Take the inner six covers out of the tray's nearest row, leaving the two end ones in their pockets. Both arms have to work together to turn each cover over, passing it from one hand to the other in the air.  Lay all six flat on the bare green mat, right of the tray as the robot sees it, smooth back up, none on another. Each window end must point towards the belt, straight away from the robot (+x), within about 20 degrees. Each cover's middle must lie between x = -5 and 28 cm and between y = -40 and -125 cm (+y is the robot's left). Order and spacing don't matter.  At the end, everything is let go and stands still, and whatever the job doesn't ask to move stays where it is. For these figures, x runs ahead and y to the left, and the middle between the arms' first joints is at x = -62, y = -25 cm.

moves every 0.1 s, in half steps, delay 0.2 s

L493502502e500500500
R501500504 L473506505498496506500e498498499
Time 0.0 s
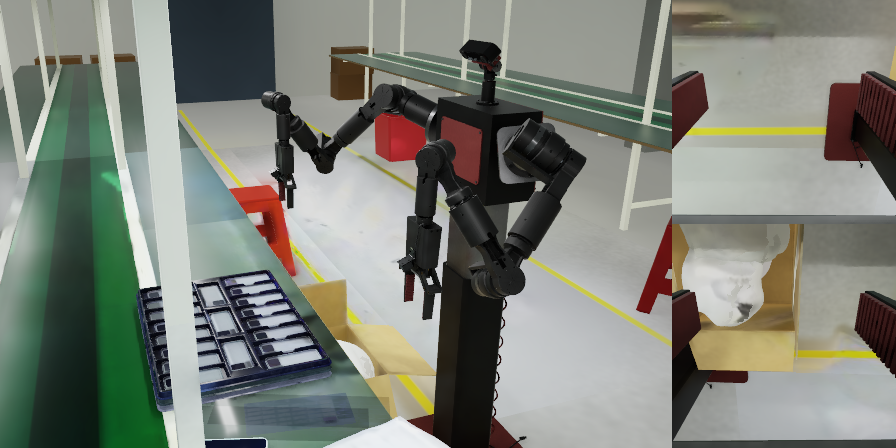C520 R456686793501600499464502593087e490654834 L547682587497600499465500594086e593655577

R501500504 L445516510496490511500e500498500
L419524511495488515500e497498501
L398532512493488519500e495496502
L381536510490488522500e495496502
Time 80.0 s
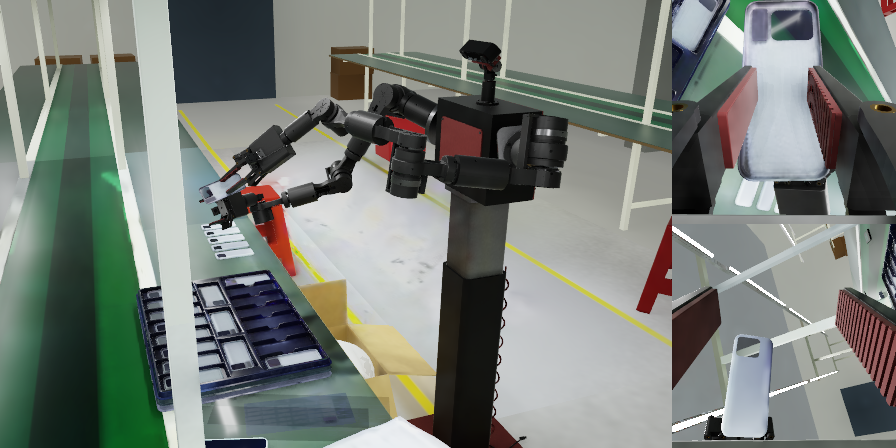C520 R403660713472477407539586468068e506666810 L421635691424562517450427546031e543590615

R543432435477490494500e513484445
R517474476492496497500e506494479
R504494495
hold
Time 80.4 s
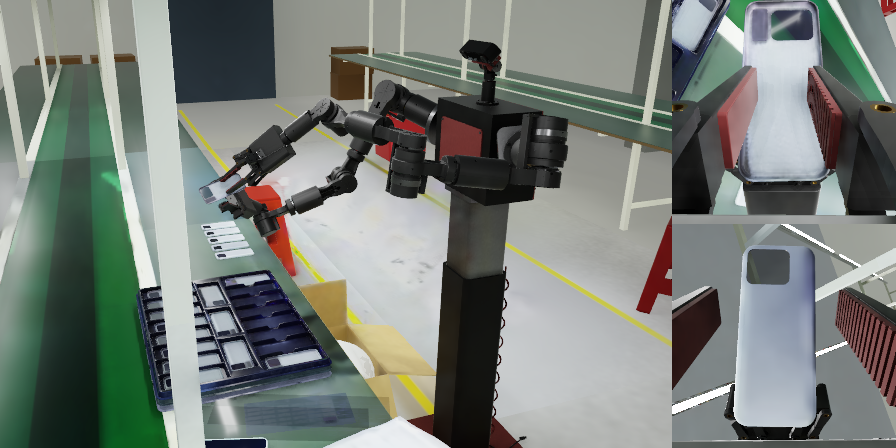C520 R415641693480457412550573453068e509661793 L421635691424562517450427546031e543590615

hold
hold
R503494492
R507486486503500497500
R508484484
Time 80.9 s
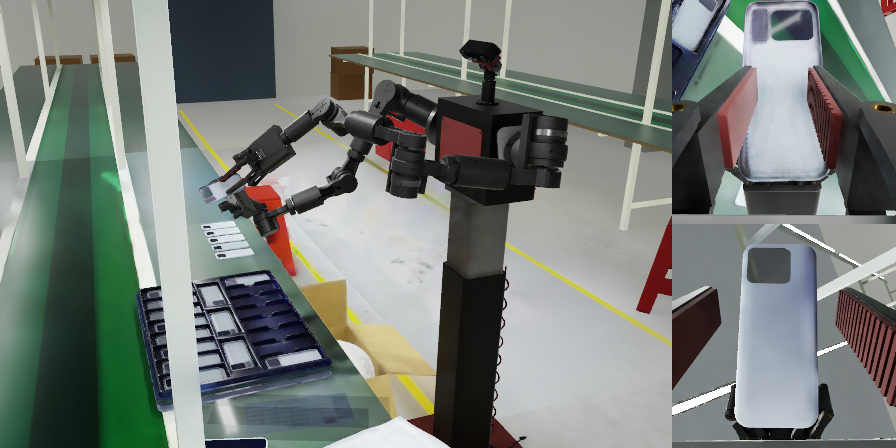C520 R415640693480457412550573453068e509662792 L421635691424562517450427546031e543590615

R510486484
R507490488
R503494491
R501496496501500498479
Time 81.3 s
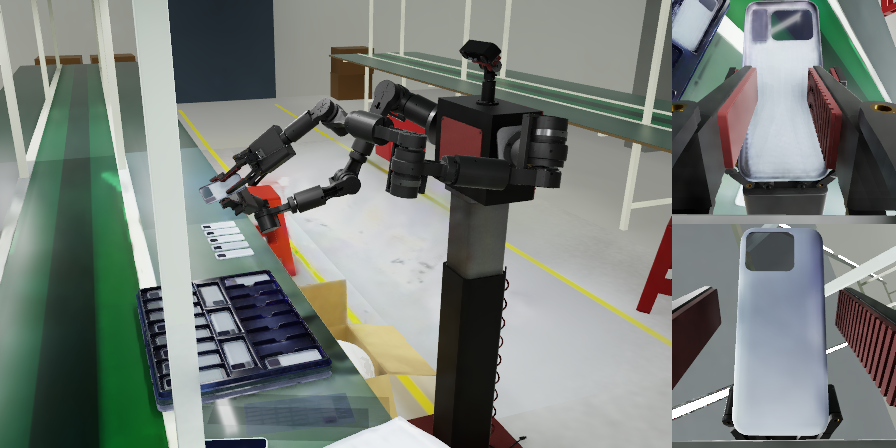C520 R417637690479458412551573454068e512663791 L421635691424562517450427546031e543590615

R501498498501500498479
R500500500500500500484
R500500500500500500495
R500500500500500500494
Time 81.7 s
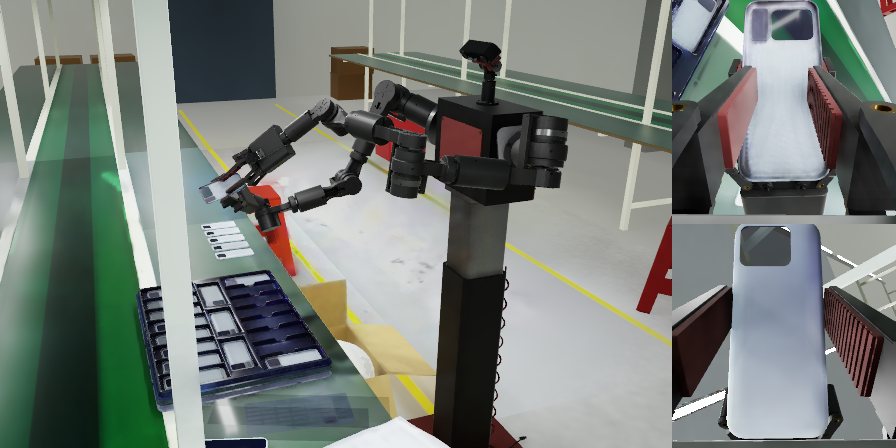C520 R417637689479459411552572454054e513663791 L421635691424562517451427547031e543589615

R500500500500500500494
R500500500500500500504
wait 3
L500500500500500500491
L502500501500500500491
L500500500500500500493
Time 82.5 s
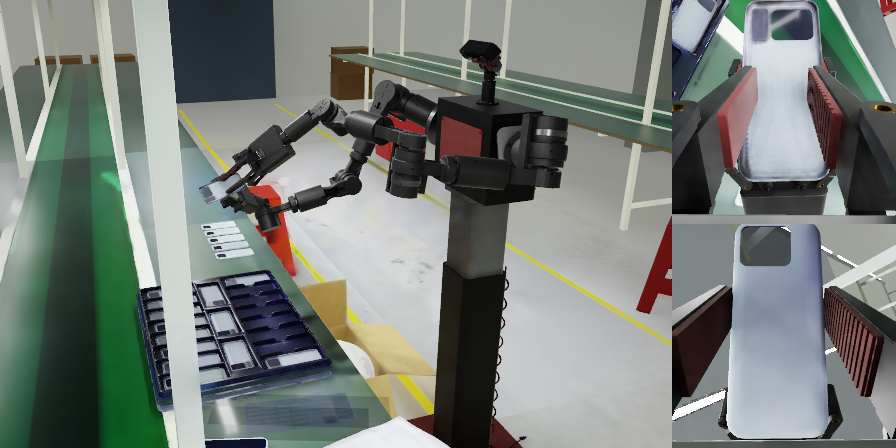C520 R417637689479459411551572454054e513663791 L421635691424562517451427547031e543589615

hold
hold
hold
hold
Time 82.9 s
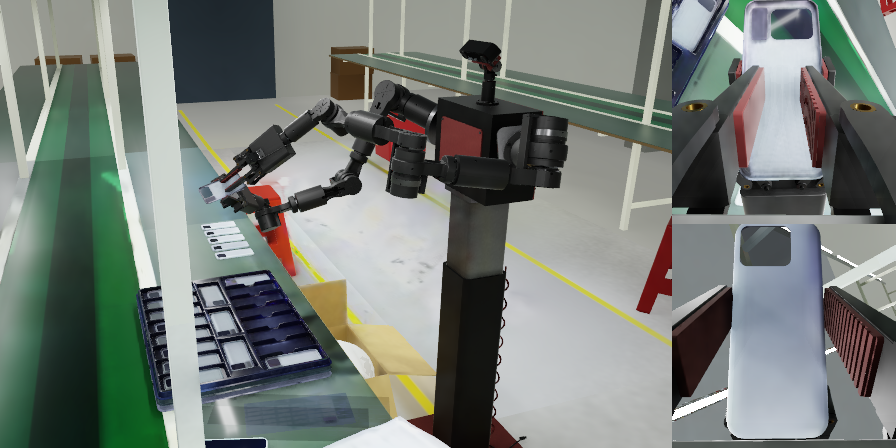C520 R417637689479459411552572454054e513663791 L421635691424562517451427547022e543589615

L507496498
L514490497
L518486498
L518482496
L518482496
L517482495
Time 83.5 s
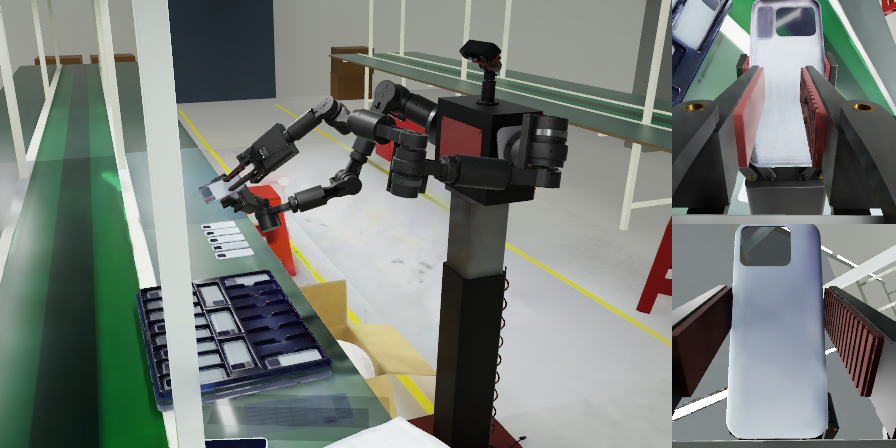C520 R417637689479459411552572454054e513663791 L424634691424563517450427547022e543589613

L510488497
L503494499
hold
hold
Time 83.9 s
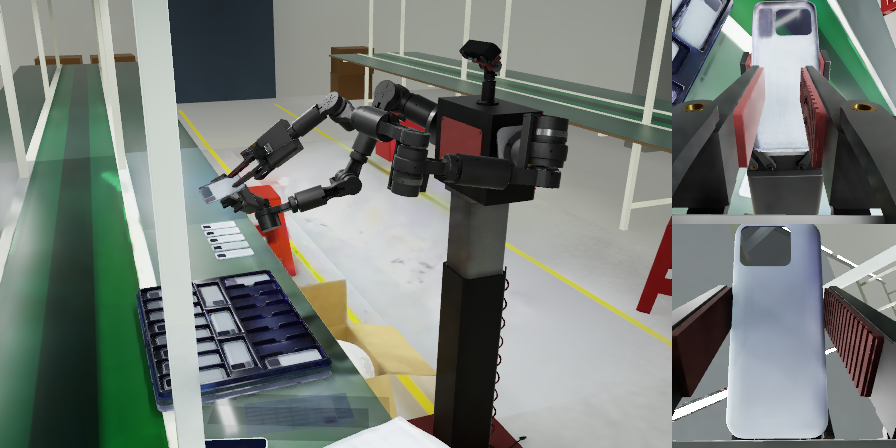C520 R417637689479459411552572454054e513663791 L426631690424563517450427547022e544587611

R493508508502502501500e500504506
R473532533509508503500e495510526
R448566566519514507500e489518553
R424600604529522508500e484524584
R408622643538526512500e482526613
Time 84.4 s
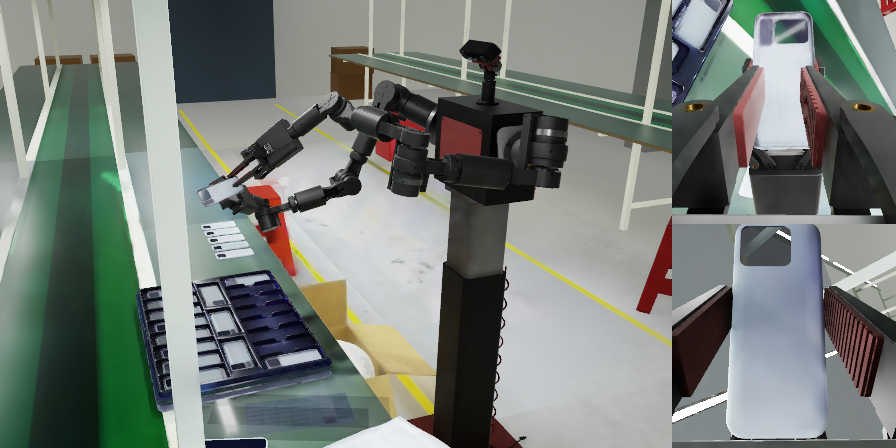C520 R414641693477462410549575456054e512664795 L426631690424563517450427547022e544587611

R401638679548528515500e482520638
R400644711557530519500e485510658
R406640736565528521500e490496673
R416630755570524523500e493476683
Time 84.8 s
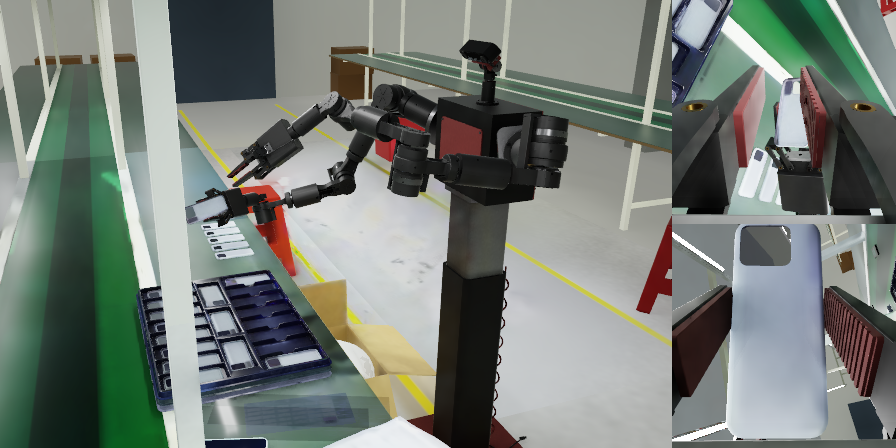C520 R395666724462486409534590472054e508668818 L426631690424563517450427547022e544587611

R429612766576520525500e498454687
R444592765578516524500e503432684
R458570755580508525500e504408672
R473554737583502524500e500388653
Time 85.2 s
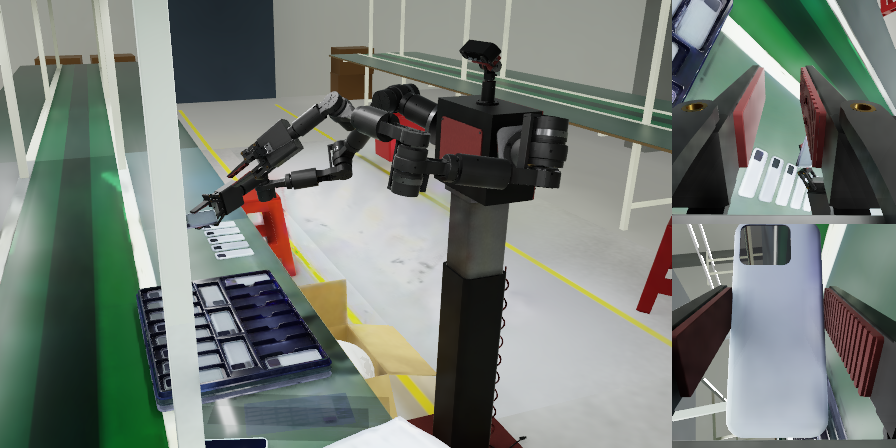C520 R378691776446522419515597517054e507662854 L426631690424563517450427547022e544587611

R483538715582496519500e497374631
R492528685581488517500e490364603
R499520655578482514500e481362576
R505520625573480510500e477366551
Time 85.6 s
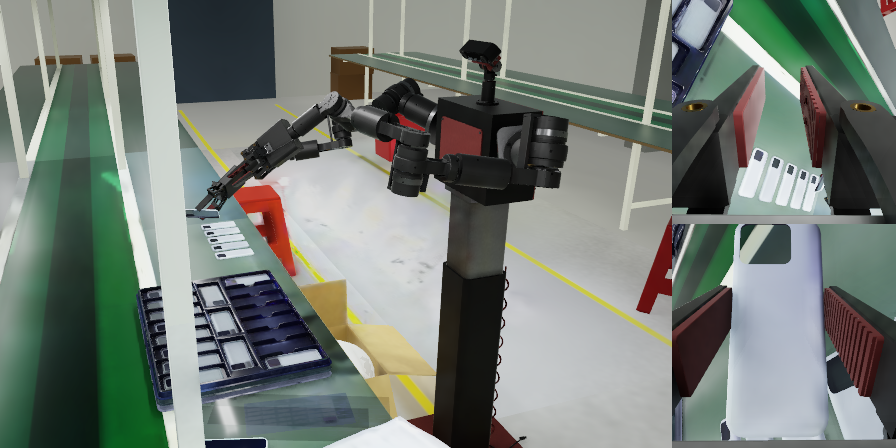C520 R372701823439554442500573568054e507640883 L426631690424563517450427547022e544587611

R511522600566476507500e473376528
R516526578560474505500e469390510
R517528559551476501500e468406495
R518530543543478499500e469426487
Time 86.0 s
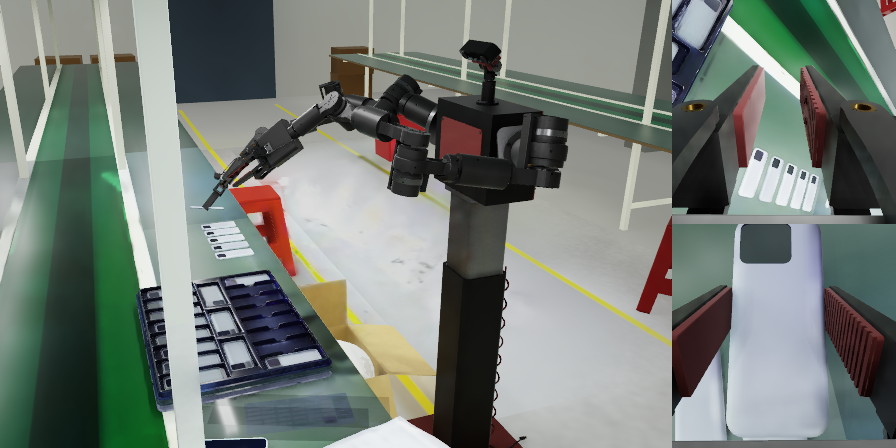C520 R373704847441573465483531593054e502615893 L426631690424563517450427547022e544587611

R516526531535482498500e472444483
R515520518524486498500e479460486
R511514510513492498500e488478491
R504508506506496500500e495490496
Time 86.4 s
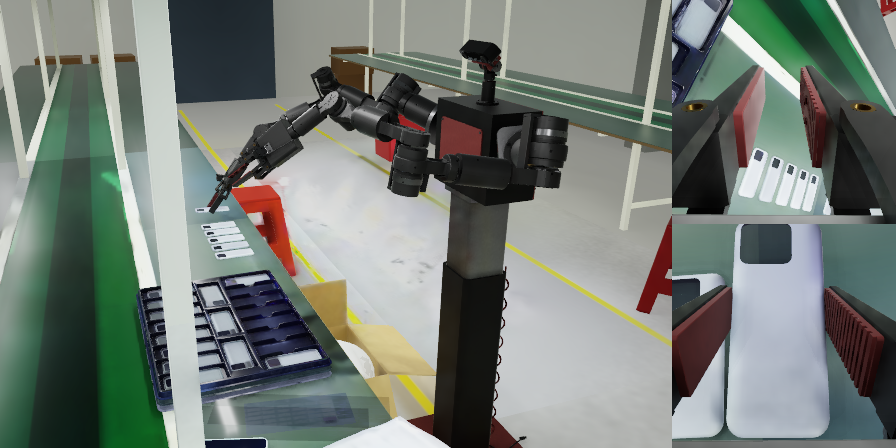C520 R376709855445581478469505595054e497601891 L426631690424563517450427547022e544587611

R501502503
hold
hold
hold
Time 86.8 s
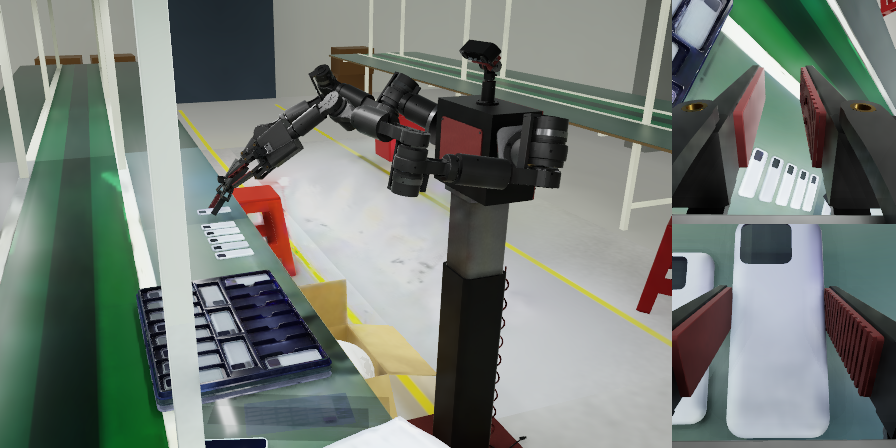C520 R377711856446582481466500594054e495598890 L426631690424563517450427547022e544587611

hold
R500508500
R502516501
R501518498
R499518496
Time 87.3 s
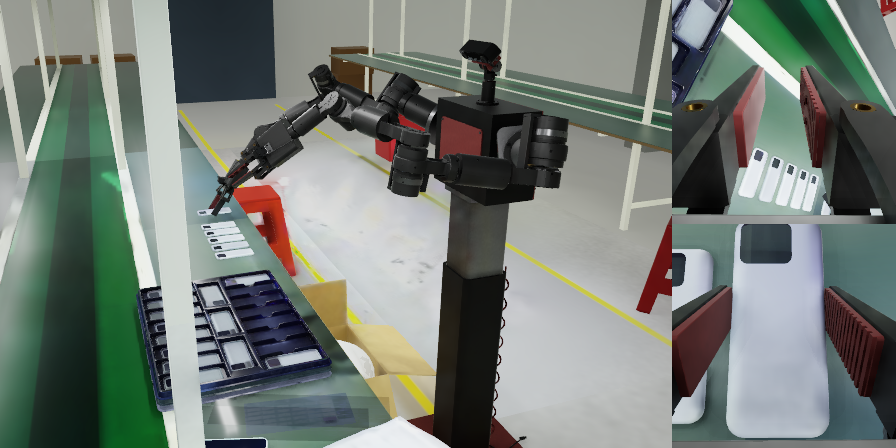C520 R377712856446582481466500594054e495598890 L426631690424563517450427547022e544587611

R499516496
R499516497
R499514497
R501510498
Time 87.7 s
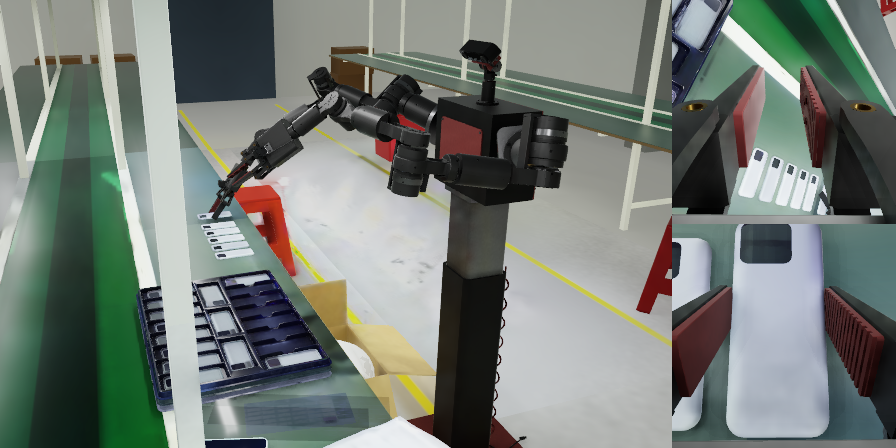C520 R377716855446582480466500594054e495601889 L426631690424563517450427547022e544587611

R498506499
R500506500
R500504500500500500514
R500502500500500500512
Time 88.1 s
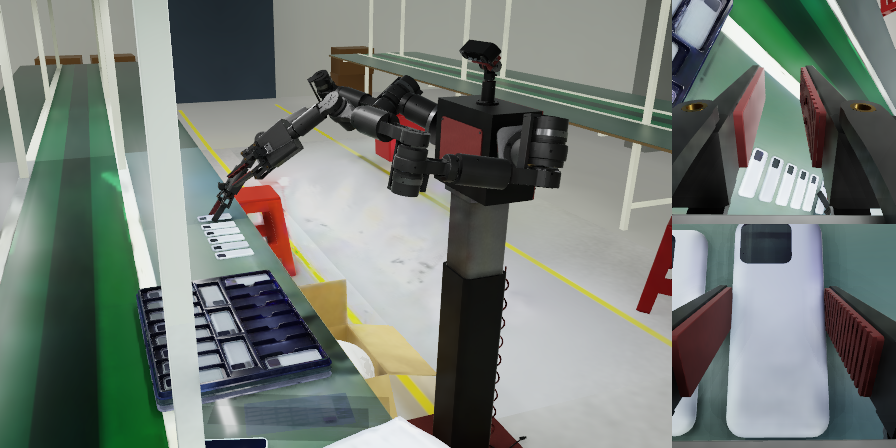C520 R377718855446582480466500594054e495604889 L426631690424563517450427547022e544587611

R500500500498500499510
hold
hold
hold
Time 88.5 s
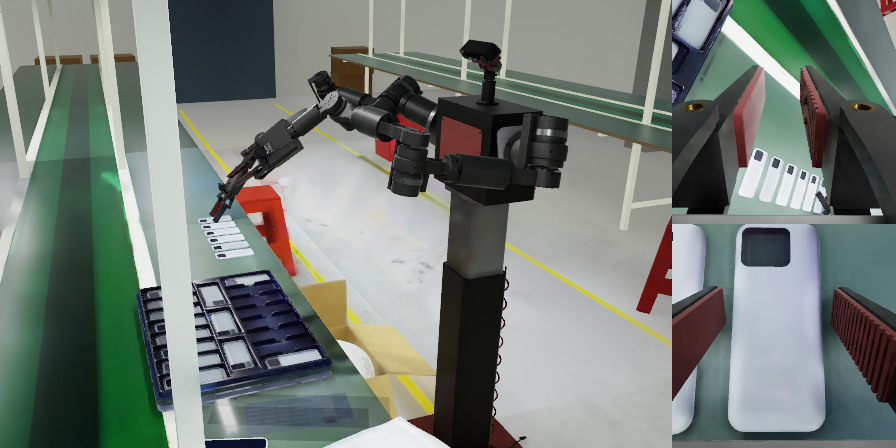C520 R377718855446582480466500594063e496605889 L426631690424563517450427547022e544587611

hold
R500494500 L505492498500500500540
R500488500 L511484498500500500540
R500480500502500501506 L514478497500500500540
R500476500502500501506 L514476497500500500533
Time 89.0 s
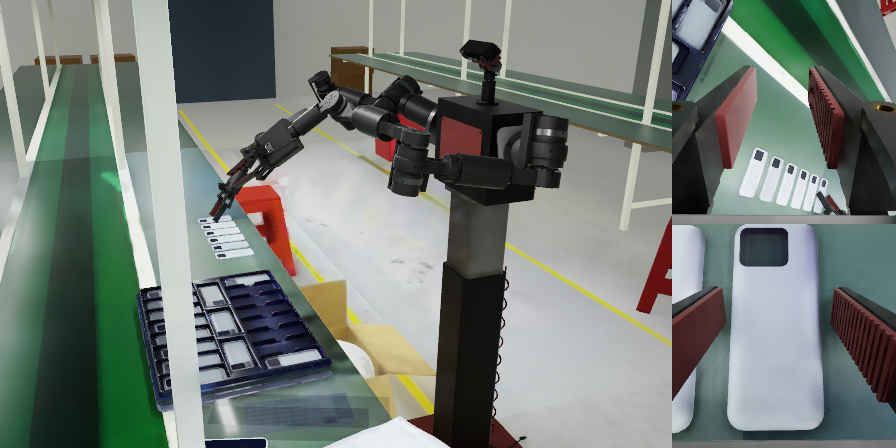C520 R378718856446582480466501594063e495604889 L427630690424562517450427547042e544587611

R500472500500500500506 L514476497500500500522
R503474503 L514478497500500500512
R504476506503498499518 L514478497
R505480508503498499518 L514476497
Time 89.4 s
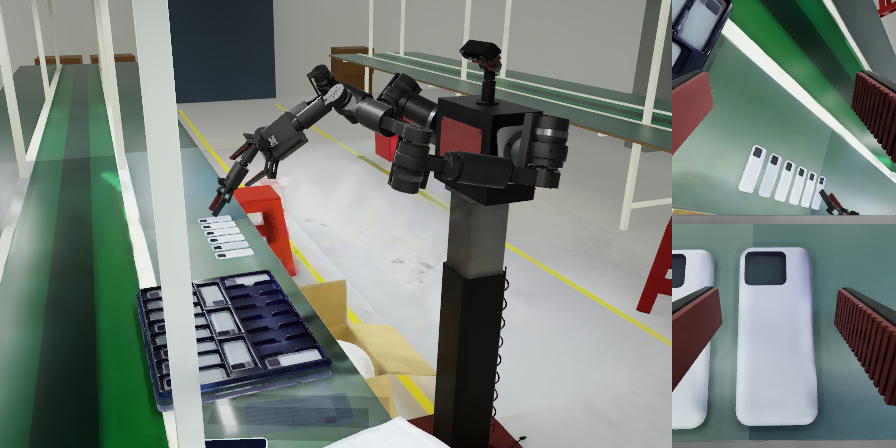C520 R377711856445581480467501594068e495598889 L430625689424562517451427547082e544584609

R501472504500500500514 L514476497
R499470502500500500505 L514478497
R499470502 L514478497
R499470502e519526513 L514478497
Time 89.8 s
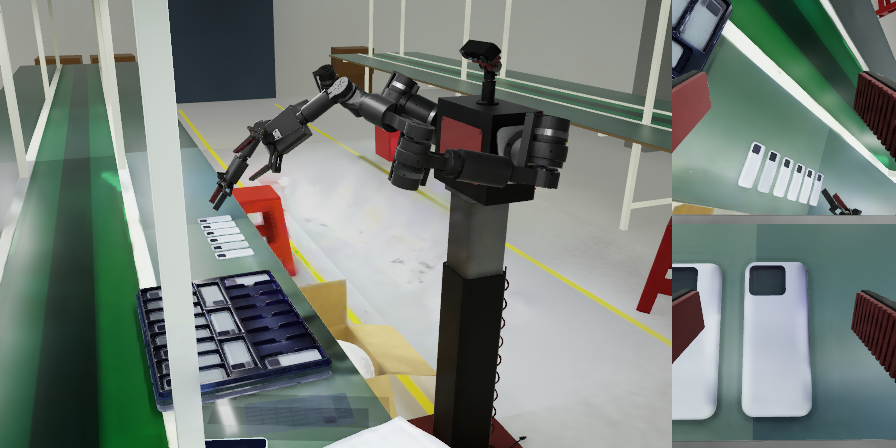C520 R377706856446582480467501594084e498600893 L433621688424562517451427547083e545582608

R500482500e514524509 L509486499
R497492497 L503494499
hold
hold
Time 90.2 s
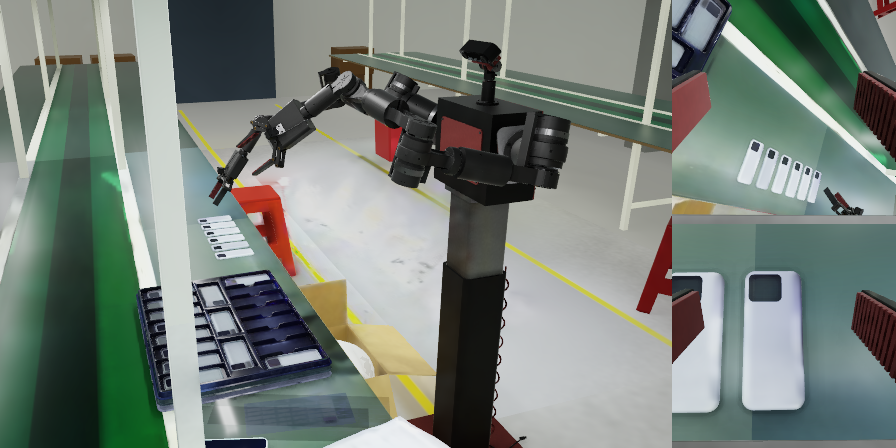C520 R377702856446582480467500594084e501604895 L435617688424562517451427547083e546581607

hold
hold
hold
hold
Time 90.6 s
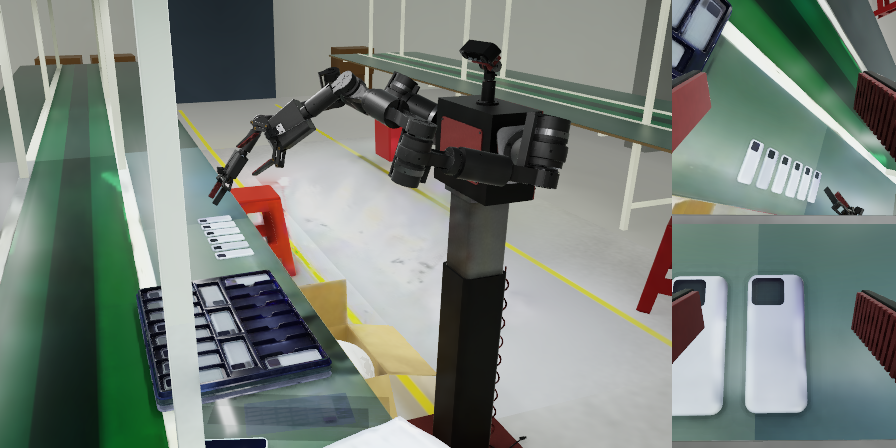C520 R377702856446582480467501594084e501604895 L435617688424562517450427547083e546581607

hold
hold
hold
hold
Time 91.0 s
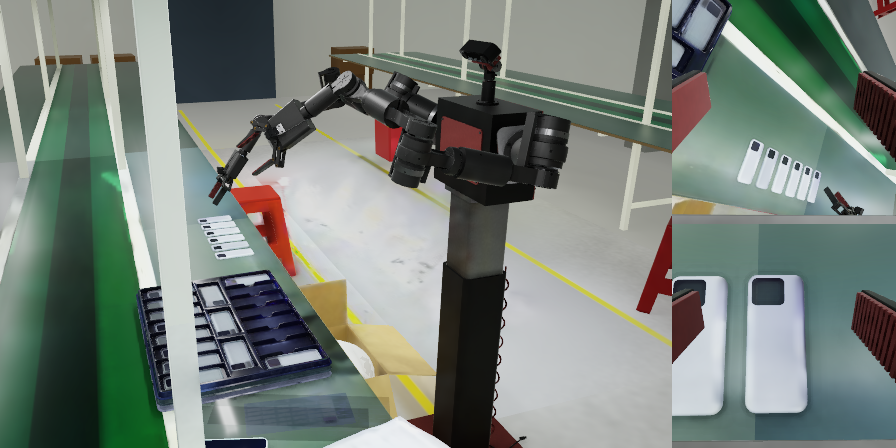C520 R377702856446582480467501594084e501604895 L435617688424562517450427547083e546581607

hold
hold
hold
hold
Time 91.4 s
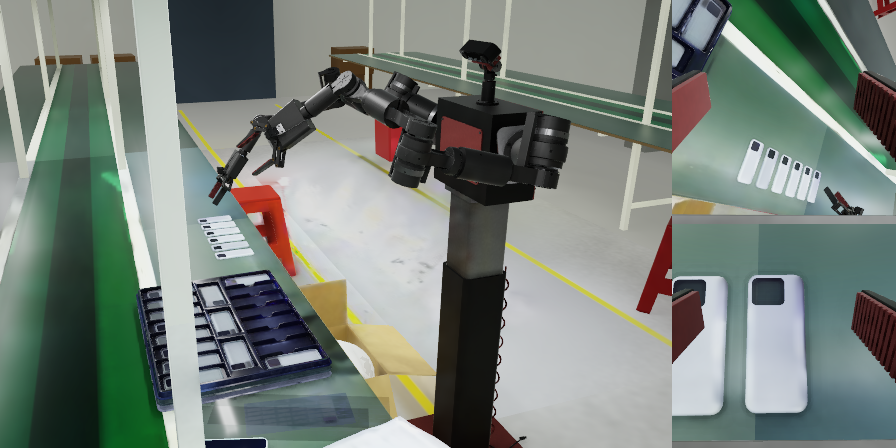C520 R377702856446582480467501594084e501604895 L435617688424562517450427547083e546581607

done
